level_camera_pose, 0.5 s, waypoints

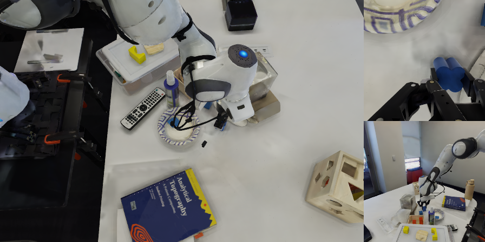R 135 748 367, 0 100 0, 43 0 90, 37. Camera 783, -1 90 44, 100 1 0
R534687342500600500543500590037

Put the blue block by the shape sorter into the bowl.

R531682342500600500545500589000
